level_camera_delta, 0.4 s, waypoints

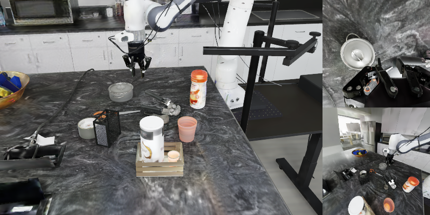R -113 544 1225, 2 100 -1, 92 -2 -39, 43. Camera 685, 0 51 86, 100 1 0

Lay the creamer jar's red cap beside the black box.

R589478488501560502547
